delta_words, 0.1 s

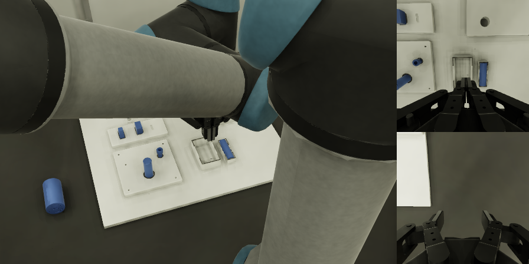R 270 596 602, 0 100 0, 94 0 33, 58. L 19 633 595, 0 100 -1, 95 1 32, 1. Camera 716, 0 73 68, 100 0 0

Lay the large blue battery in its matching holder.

R right 0 tipaway 0 close 1 L left 70 up 9 near 24 tipaway 0 close 1
